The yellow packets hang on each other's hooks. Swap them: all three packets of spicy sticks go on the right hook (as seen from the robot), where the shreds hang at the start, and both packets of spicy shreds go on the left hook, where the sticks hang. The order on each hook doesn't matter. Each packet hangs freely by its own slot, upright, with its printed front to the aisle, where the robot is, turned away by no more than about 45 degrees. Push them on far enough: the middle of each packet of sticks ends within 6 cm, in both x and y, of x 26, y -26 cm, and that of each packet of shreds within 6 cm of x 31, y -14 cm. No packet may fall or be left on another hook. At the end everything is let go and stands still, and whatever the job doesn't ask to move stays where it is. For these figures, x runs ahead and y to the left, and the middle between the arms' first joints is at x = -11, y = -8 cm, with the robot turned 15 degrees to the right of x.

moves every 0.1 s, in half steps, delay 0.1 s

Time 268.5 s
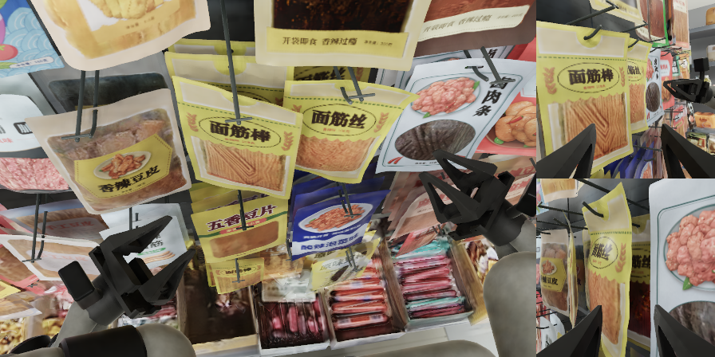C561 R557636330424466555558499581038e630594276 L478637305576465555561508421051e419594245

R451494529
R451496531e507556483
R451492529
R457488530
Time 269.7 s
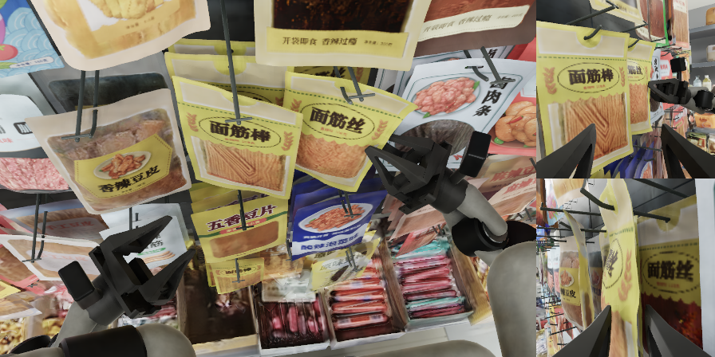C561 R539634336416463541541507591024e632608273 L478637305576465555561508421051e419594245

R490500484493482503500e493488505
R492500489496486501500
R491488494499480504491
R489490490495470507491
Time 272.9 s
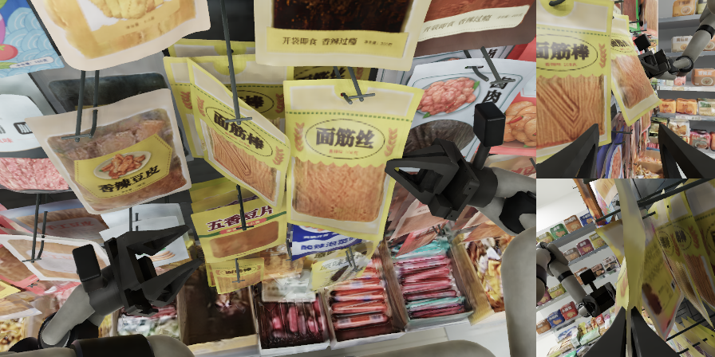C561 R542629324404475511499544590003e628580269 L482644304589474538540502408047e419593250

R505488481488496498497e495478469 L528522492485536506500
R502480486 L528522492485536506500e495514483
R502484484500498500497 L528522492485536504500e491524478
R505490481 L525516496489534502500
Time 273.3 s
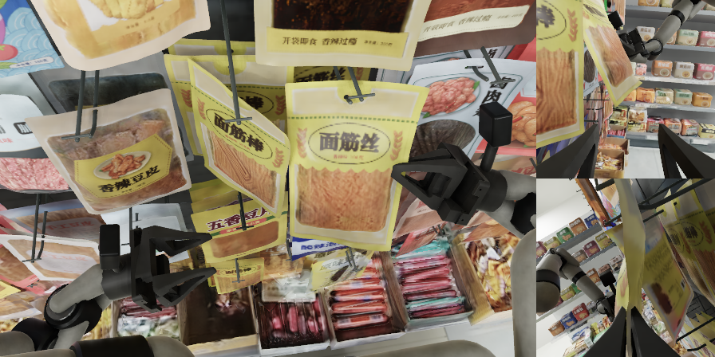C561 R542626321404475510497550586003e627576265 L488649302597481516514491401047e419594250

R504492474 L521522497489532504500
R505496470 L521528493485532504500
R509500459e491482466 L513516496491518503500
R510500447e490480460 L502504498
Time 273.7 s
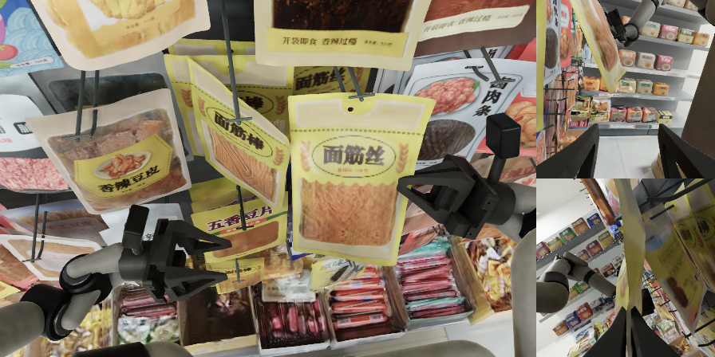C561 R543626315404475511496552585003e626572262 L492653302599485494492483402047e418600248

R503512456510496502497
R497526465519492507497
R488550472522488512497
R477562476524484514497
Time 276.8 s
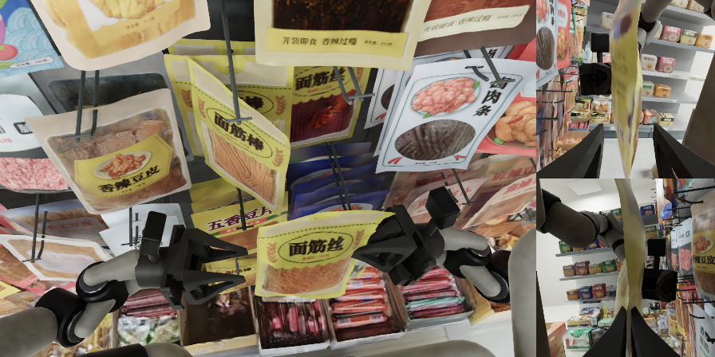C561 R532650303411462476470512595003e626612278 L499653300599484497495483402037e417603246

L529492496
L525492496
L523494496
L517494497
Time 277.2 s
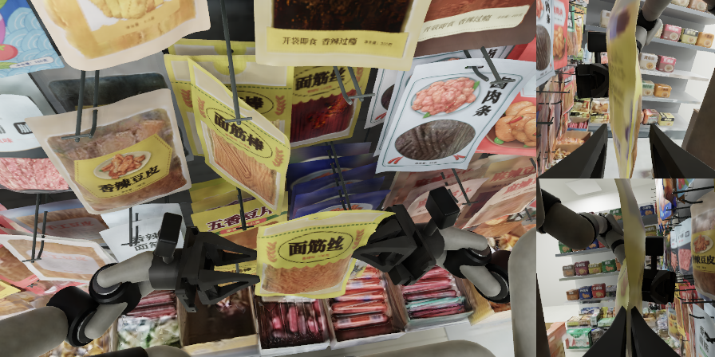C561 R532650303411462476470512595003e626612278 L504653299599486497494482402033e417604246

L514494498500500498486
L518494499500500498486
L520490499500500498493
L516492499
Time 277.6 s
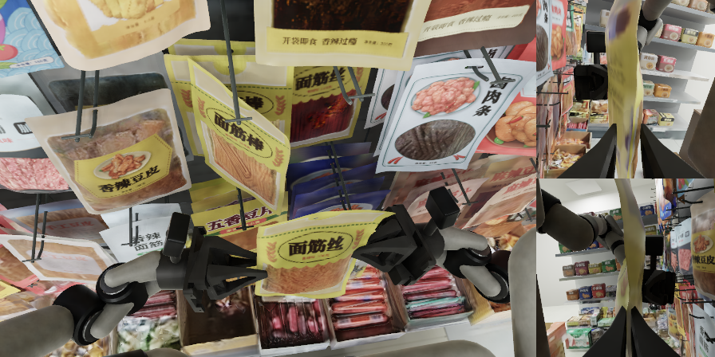C561 R532650303411462476470512595003e626612278 L506652299599485497494482402018e417605246

L511494498500500498481
L507494497500500498481
L506494499500500498493
L506494499502500498495
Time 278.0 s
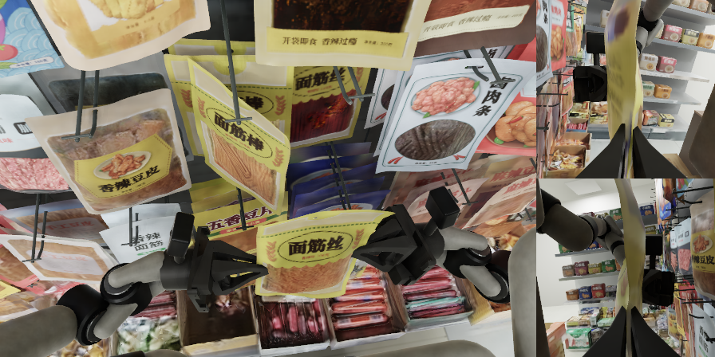C561 R532650303410462476470512595003e626612278 L507652299599485497494482402005e417606246

L506494499
L504494499
L504494499
L505494497
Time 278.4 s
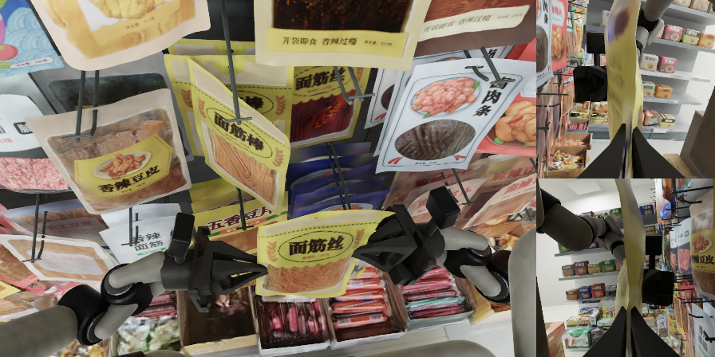C561 R532650303410462477470512595003e626612278 L507652299599485497495482402004e417606246

L505496497
L503496496
L502496498
L503496496
L502496498
L502496498
L502496498
L502498498
L502498498
L502496498
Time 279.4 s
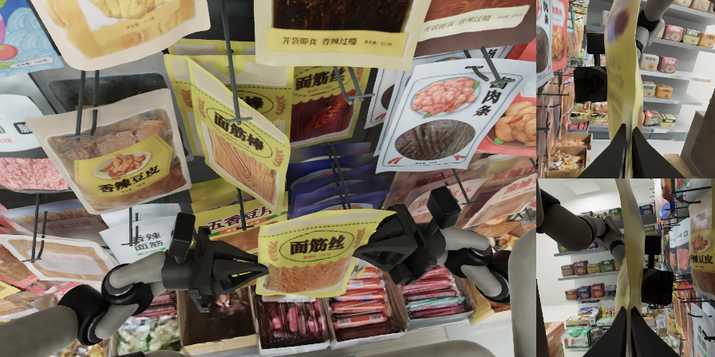C561 R532650303410462477471512595003e626612278 L507652299599485498495483402004e417606246

hold
R498500500500498500516
R498500500500498500516 L503498496
R498500500500498500512
L496504501
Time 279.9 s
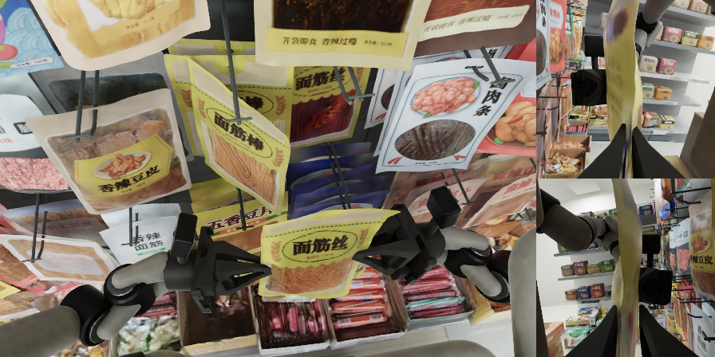C561 R532650303410462477470512595017e626612278 L508651299599484497494483402004e417606246

L495504503
L496504501
L496504501
R512504502500500500512
R523510506500500500512
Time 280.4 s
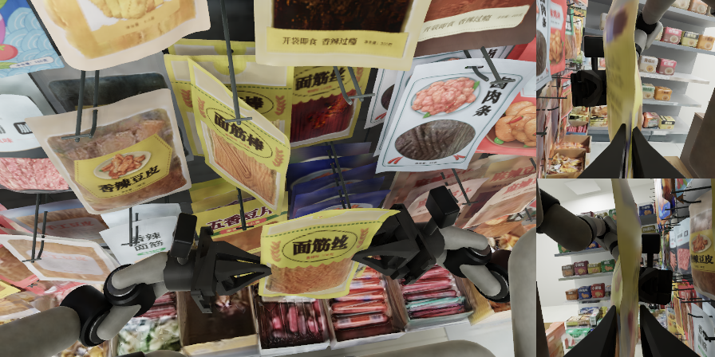C561 R532650303410462477470512595020e626612278 L508651298599484497494483402004e417605246

R539516508500500498507 L473494494492494499496
R549522510 L444486485486486498496
R549520510 L435482486488486500496
R529512511502512500500 L432480493492486501496
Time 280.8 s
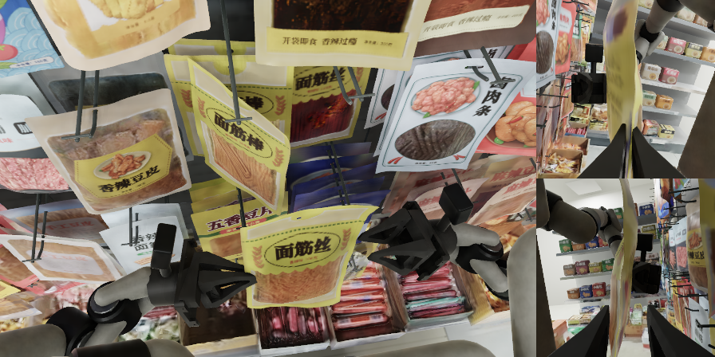C561 R539653305410462476470513595029e627612277 L501649295598481504500476403004e419597248

R510506512504520501500 L431484489488484500496
R504504513502524500500 L433486487486484500496
R502502512502524500493 L433484489486484500496
R502504511500526500493 L431484489486484498496e516454474
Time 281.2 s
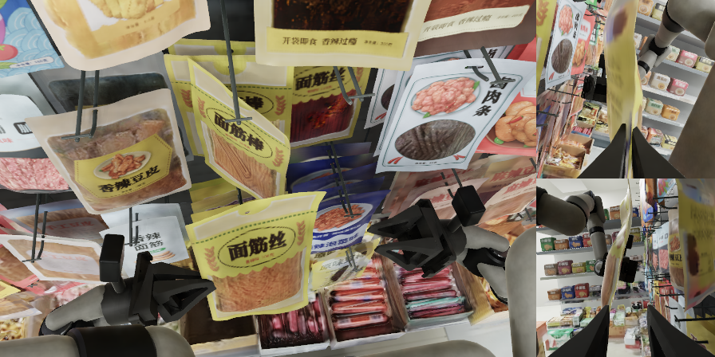C561 R541653309408462487482509598027e627612276 L488645292596479517509467406004e422583250

R500502510502524500500 L433484487488484498496e516460466
R500502510502524500500 L436472496486486496496
R500500512502526500500 L437464500481488493496
R500502510502524500500 L441468501483490495496
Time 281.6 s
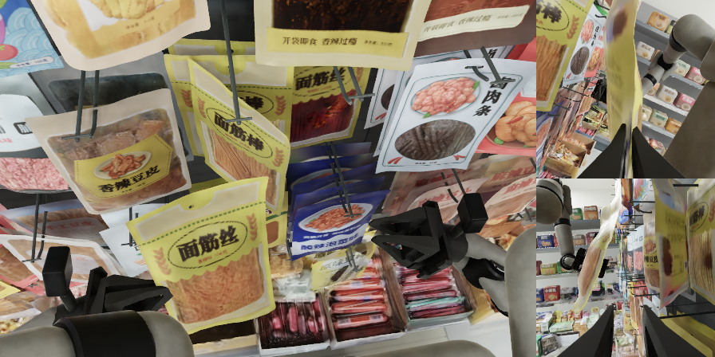C561 R541654312407463503500507600022e627613276 L475641289593477528516456412004e426574245

R498502510502524502493 L441466501481492493496e521464428
R498500512502526502493 L441458503478492488496e523474394
R500502510502524502500 L450454506485496490496
R502502512502526502500 L453452515489496492496
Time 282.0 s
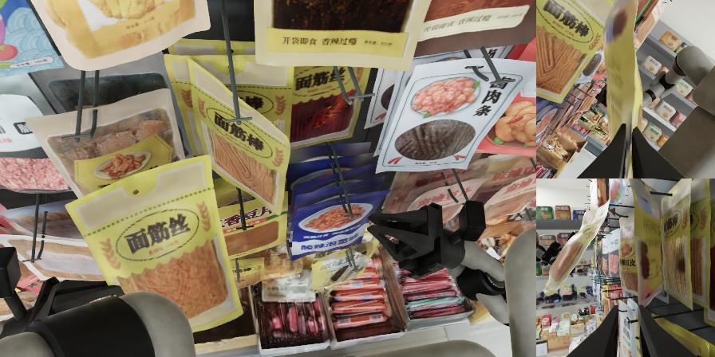C561 R541653315410461518518505598015e627615276 L463635288589478539519440423004e431566233

R500502514502528502500 L459460518491496493496
R500500512502522502500e504518486 L467468515493498495496
R502496514504524503493e506520485 L482482523
R502504512500526500493 L491490531
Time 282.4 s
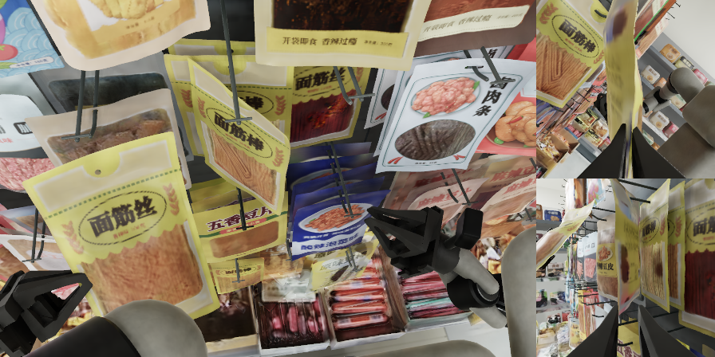C561 R540652318415459532535502594013e627619275 L456629290588478542518433428004e434565222

R501510506498522500500 L495496530
R502500514502524500500 L493498519
R502498514504526501500 L493500509
R500502510502522502500 L495500507
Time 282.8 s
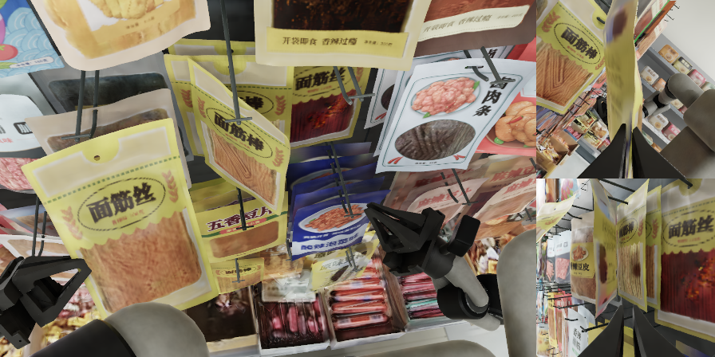C561 R541653321422459546551500586007e627622272 L456628293588477541517433427004e433566222

R498504510500522502493e509544453 L495500507
R498500512502524502493e512562425 L495500507
R502512500496524501500 L495500505
R500526486490514500500 L497500504
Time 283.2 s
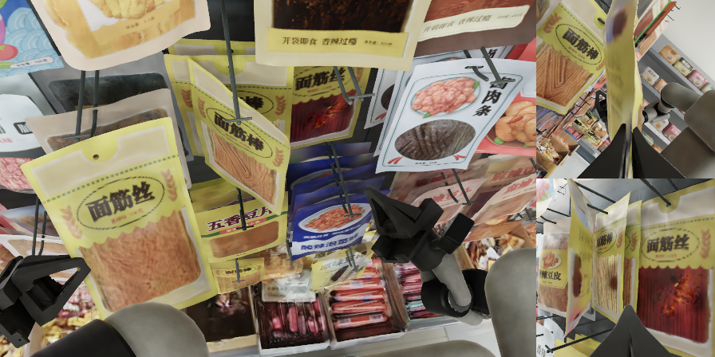C561 R540650325431454556564496577000e628630265 L455628294588477542517433427004e433566222

R501516492493506503500e498516477
hold
hold
hold
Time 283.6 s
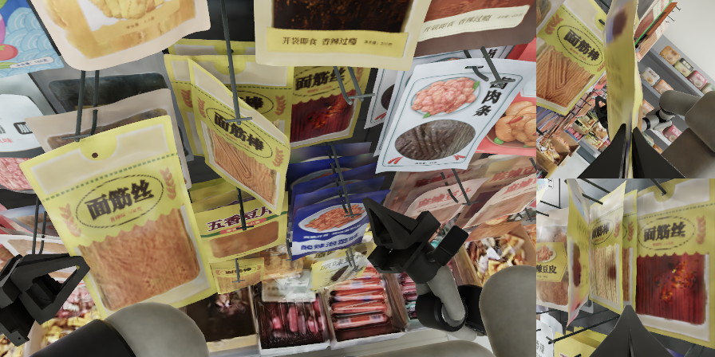C561 R540653324433456560567499574000e628635259 L455628294588477542517433428004e433567222

hold
L497500506500498498496
L494498511499498496496
L494498513499498496496
L496498510
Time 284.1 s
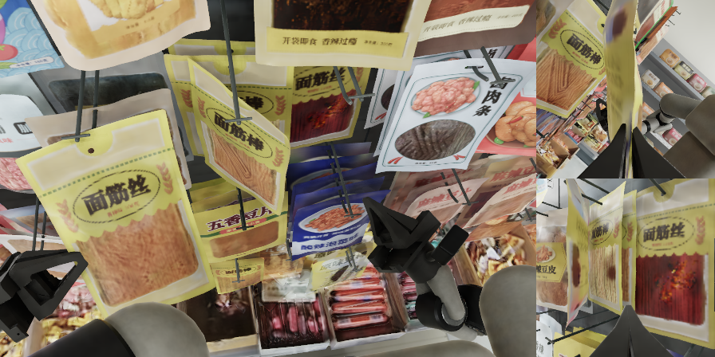C561 R540653324433456560567499574000e628635259 L454628296587476543517433428004e432567223

L498500510
L498502512
L499502508
hold
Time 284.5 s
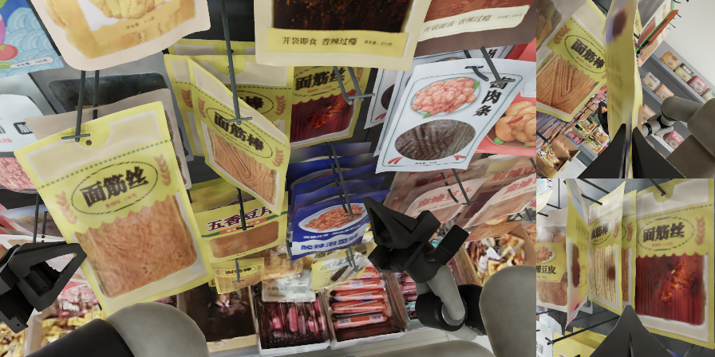C561 R540653324433456560567499574000e628635259 L454628298587475544517433428004e432568224

hold
hold
R487488520501512492500 L497498506498502498496
R473476542506526485500 L496498512498504498496
R467470545506532485500e458582422 L495498517
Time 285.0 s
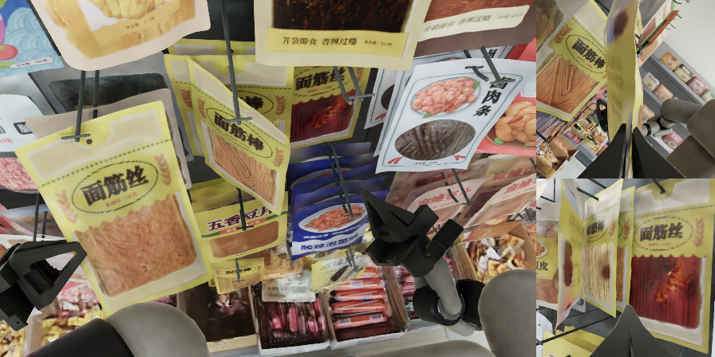C561 R538651328435458563571494570000e627638256 L453628299587475543516432428004e431568224

R467480543504532485500 L497500518
R468470548508532485500 L498504516502500502496
R466462549511532483500e428574479 L498508516506500503496
R469460554508528489500e428566495 L496512515508500503496
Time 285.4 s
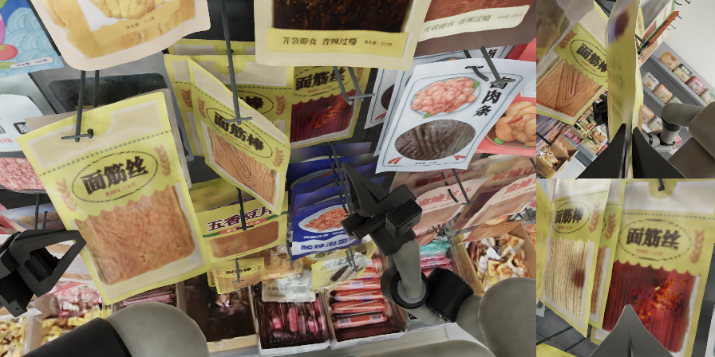C561 R531647337446463575584481551000e617653246 L452628302587475542516433428004e430570226

R469460554506524491500 L496512515508500503496
R467458556504512499500 L498506510506500503496
R465460555501502506500e424548520 L499502504
R476480539e434538498
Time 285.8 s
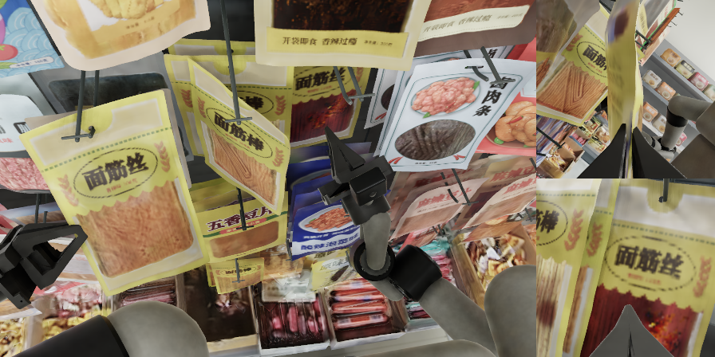C561 R525639348455462581589477539000e603663248 L452630304588475541517435426004e428572228

R476482537497498506500
R468484548495498505500
R471482544499502504500e432526520
R483486532502508500500e427526499
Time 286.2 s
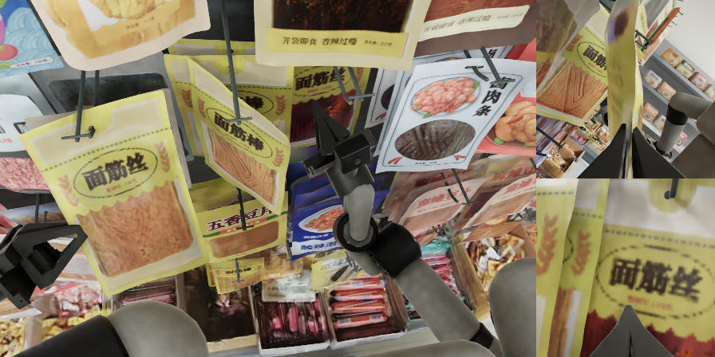C561 R520635357457461582590481539000e592669252 L452630304588475541517436425004e428572228

R491506529498512500500
R490508527498510500500
R490502527498512498500e439514499
R493496529500514498500e428514495
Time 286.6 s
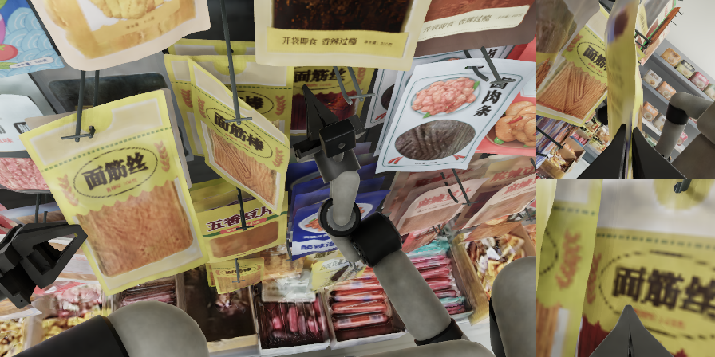C561 R518634364465461585594480529000e579673253 L452630304588475541517436425004e428572228

R489502529498512502500
R488508526498510500500
R495504507500502500500e458504485
R505498493500496500500e467504466
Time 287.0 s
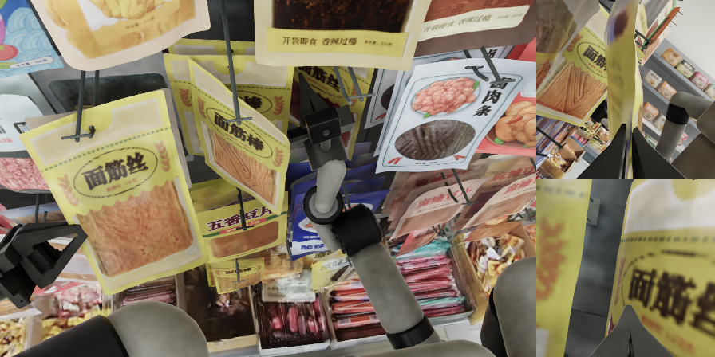C561 R516635368470462588595481524000e571674253 L452630304588475541517436425004e428572228

R514504464498482500500
R521504445500474498500
R524520437501484492514
R528538440500496488509
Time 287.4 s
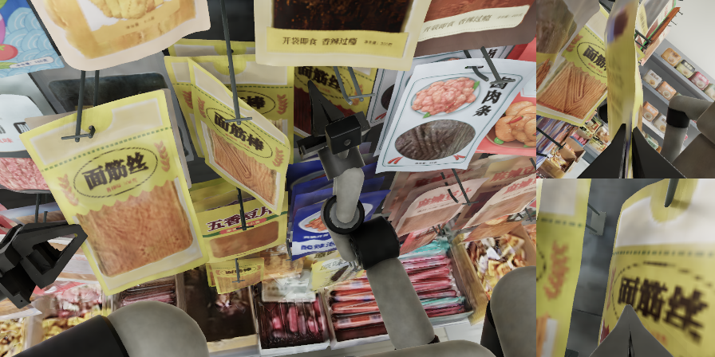C561 R520634361462460584593482533001e572674245 L452630304588475541517436425004e428572228

R519532458500500490507
R520526465501500492516
R524520465503498492516
R526524466501498492510
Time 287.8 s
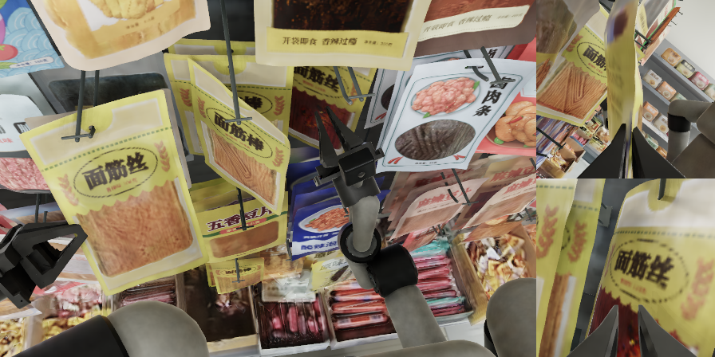C561 R525639352460462583592477533019e578673235 L452630304588475541517436425004e428572228

R512522476
R509514481501496496528
R511512483500494498528
R509512483498492498516e548488502
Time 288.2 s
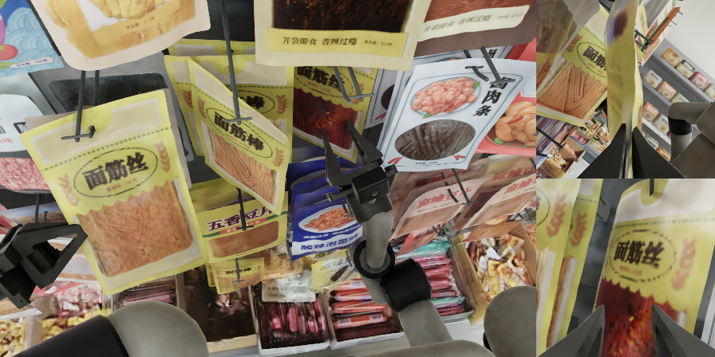C561 R530642348459462583591475533049e584670231 L452630304588475541517436425004e428572228

R506512485499494496500e567484515
R508506487501496494500e573480526
R508502489501494496500e574474532
R506504489501494496500e571468536
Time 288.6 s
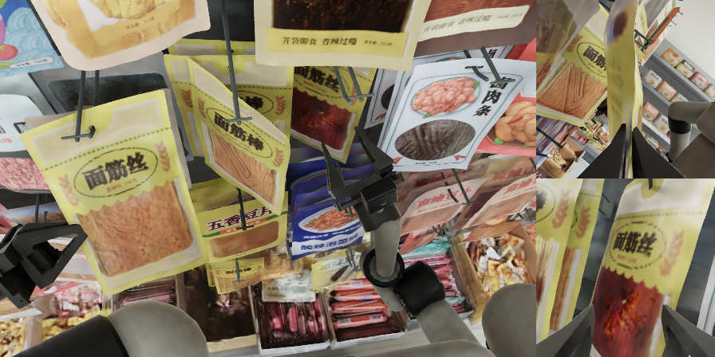C561 R531645346456463582590475537051e597666235 L452630304588475541517436425004e428572228

R504504488501494496500e549474524
R501502492e519488507
R497500495e499500496
R496498497e488508488
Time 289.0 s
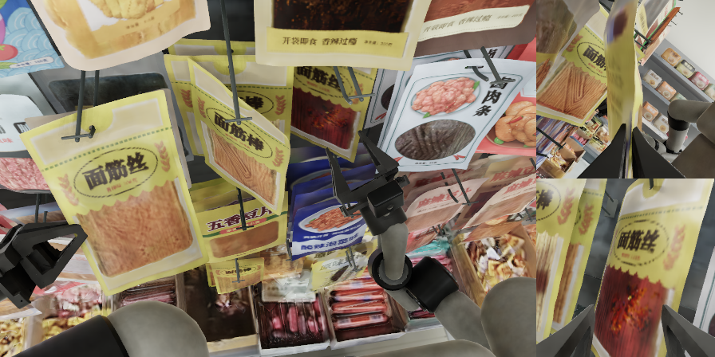C561 R532645345454464581588474538051e606661240 L452630304588475541517436425004e428572228

R496498497e488506488
Re486508488
Re486508486
Re486508486
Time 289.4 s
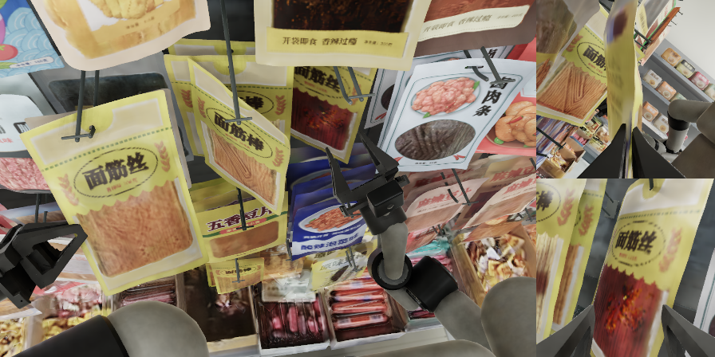C561 R532645345454463581588474538051e606661241 L452630304588475541517436425004e428572228

Re486508486
Re486508486
Re486508486
Re486508486
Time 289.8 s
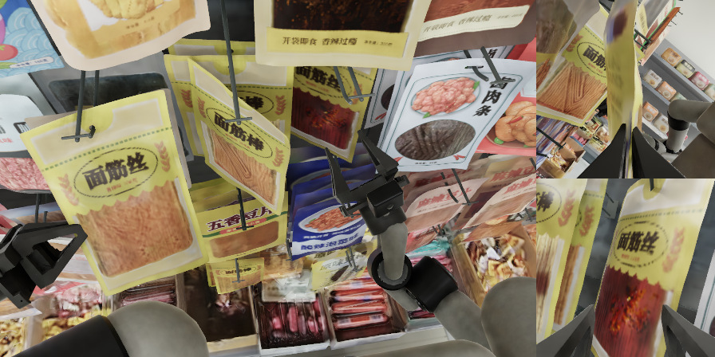C561 R532645344454463581588474539051e605662240 L452630304588475541517436425004e428573229

Re486508486
Re486508486
Re486508486
Re486508486
R523508510496510510500 L494508511513502508496
R543516521493522519500 L488516522524502514496
R531514535493520517500e435536476 L489518529530502517496
R506508541496512510500e425540488 L492520523530504517496
R490498535497500508493 L490518525530504517496
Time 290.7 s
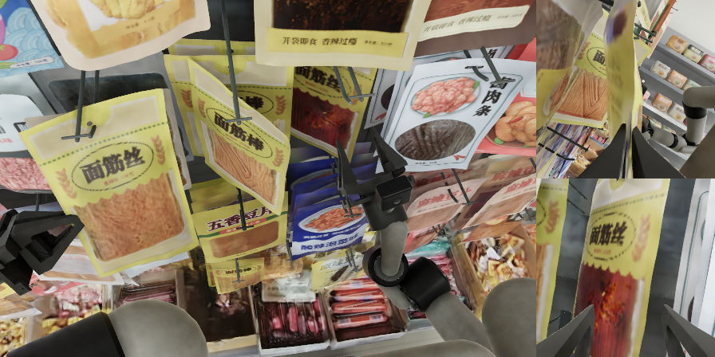C561 R537646348466461586594484530051e600665238 L449632309590478538524452416004e425577232

R483498528494492509493 L490516527530504515496
R482494513494482513487e465514492 L492514527530504515496
R479496503492476515491e467512481 L490514527528504517496
R490498496489476517488 L489512529530504517496
